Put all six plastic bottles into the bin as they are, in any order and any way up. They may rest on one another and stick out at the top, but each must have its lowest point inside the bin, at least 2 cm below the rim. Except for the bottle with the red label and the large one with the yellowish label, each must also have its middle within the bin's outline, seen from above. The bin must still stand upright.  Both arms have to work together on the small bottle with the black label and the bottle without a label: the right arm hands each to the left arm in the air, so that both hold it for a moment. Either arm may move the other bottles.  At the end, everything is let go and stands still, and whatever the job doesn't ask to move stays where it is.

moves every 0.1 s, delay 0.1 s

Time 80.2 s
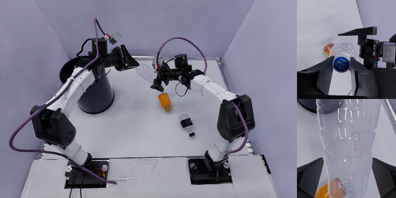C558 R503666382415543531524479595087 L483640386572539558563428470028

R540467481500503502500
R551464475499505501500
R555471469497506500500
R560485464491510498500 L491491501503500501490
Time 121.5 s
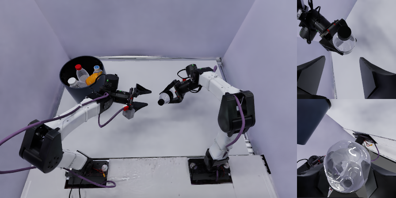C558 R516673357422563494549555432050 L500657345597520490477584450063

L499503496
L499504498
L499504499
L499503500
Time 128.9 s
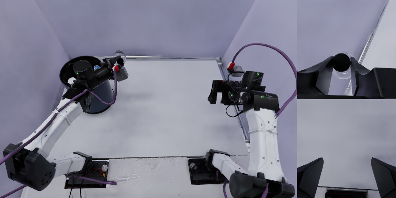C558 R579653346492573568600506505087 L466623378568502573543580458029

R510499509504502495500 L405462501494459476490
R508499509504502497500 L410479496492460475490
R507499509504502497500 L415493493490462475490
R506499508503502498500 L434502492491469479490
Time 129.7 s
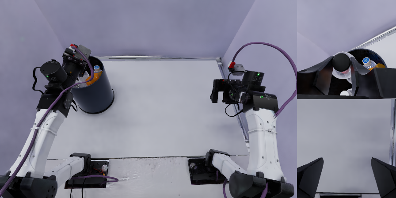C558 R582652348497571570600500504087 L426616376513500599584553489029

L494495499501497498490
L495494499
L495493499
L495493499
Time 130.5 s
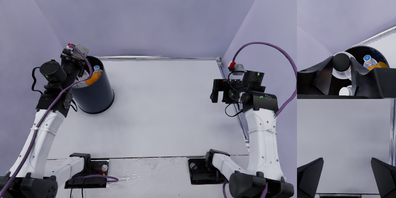C558 R582652349497571571600500504087 L423617376509501600586550491029

L500495500
L501495500
L501495500
L500496500
L501498500
hold
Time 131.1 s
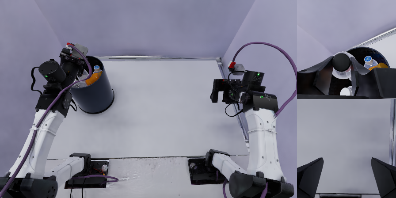C558 R582652349497571571600500504087 L423616376509500600586550492029

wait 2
L500512502497501501490
L500525503495503502490
L501545505491505503490
L501564506488508504490
L504571506487509504490
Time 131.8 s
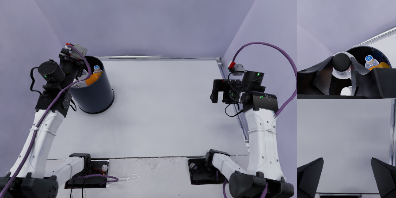C558 R582653348497571570600500504087 L422618376509502600586550491029

L506565505488510505490
L507542504493508504490
L507528504496507503490
L506523503497505502490
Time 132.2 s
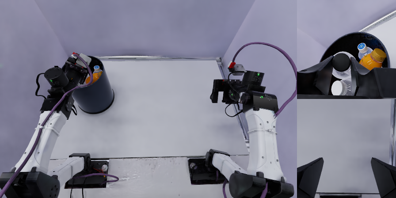C558 R582653348497571570600500504087 L422631377514510598584551483029

L505523503496504502490
L504525503495503502490
L503525503495503502490
L503523502495503502490
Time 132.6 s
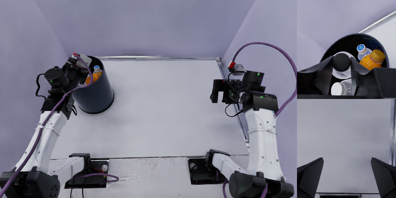C558 R582652348497571570600500504087 L423632377516510598583552481029

L502515502497502501490
L501505500
hold
L500498500
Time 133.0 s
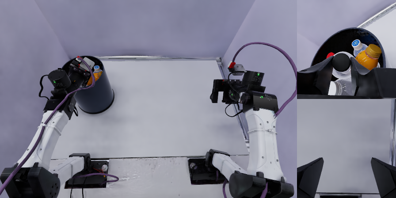C558 R582652348497571570600501504087 L424637377518514597582552477029

hold
hold
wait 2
L499499499500500500520
L499499499500500500520
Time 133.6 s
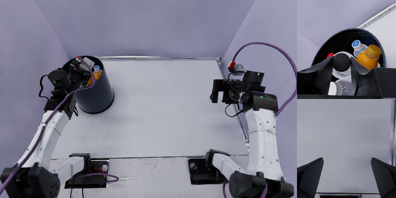C558 R582652348497571570600501504087 L424637377518513597582552477029

L499499499500500500519
hold
hold
hold
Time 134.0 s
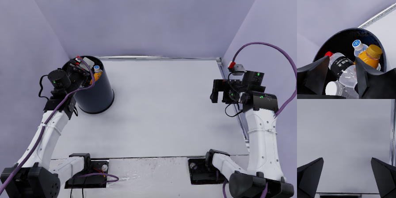C558 R582652348497571570600501504087 L423637377518513597582552478047

hold
L500492491499500499500
L499485482497499499500
L496472468493496496500
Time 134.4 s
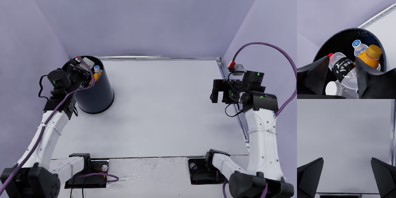C558 R582652348497571570600501504087 L423637377518514597582552477047

L493459459490494493500
L489449456485488485530
L486453455478482477530
L486468455471477471531
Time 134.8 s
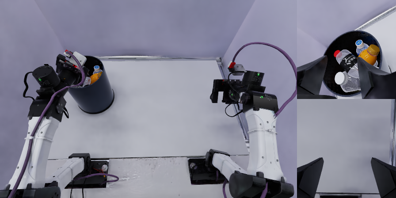C558 R582652348497571570600501504087 L422620367516515598586547479065

L486484455466474468511
L487502455465474469507
L489511453466474471500
L491516456472477477500
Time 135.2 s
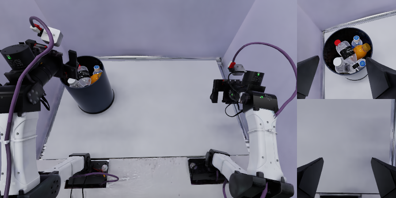C558 R582652348497571570600501504087 L419605357504531595598519489086

L492515461477480482500
L493516472483485488500
L495514482487490493500
L495512490491493496500
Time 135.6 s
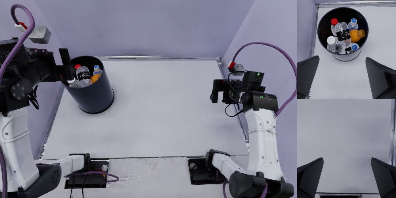C558 R582652348497571570600501504087 L418605348498546589600503501086

L496507494494495498500
L496503496497495499500
L496501497498496499500
L496500498499496500500
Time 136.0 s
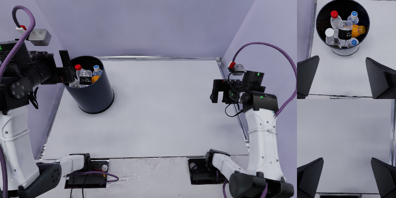C558 R582652348497571570600501504087 L418608346496552586600500505086

L498500498
hold
hold
hold
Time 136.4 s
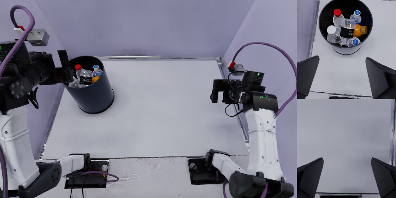C558 R582652348497571570600501504087 L416608345493552585600500509086

hold
hold
hold
hold
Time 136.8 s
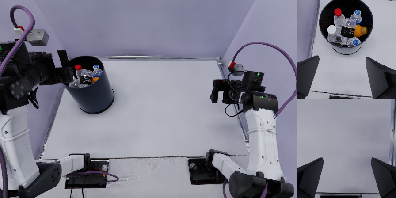C558 R582652348497571570600501504087 L416608345492553585600500509086

hold
hold
hold
hold
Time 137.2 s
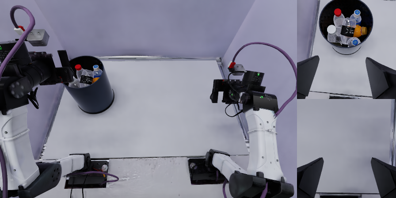C558 R582652348497571570600501504087 L416608345492553585600500509086

hold
hold
hold
hold
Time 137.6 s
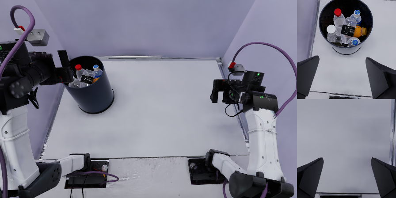C558 R582652348497571570600501504087 L416608345492553585600500509086

hold
hold
hold
hold
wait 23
done
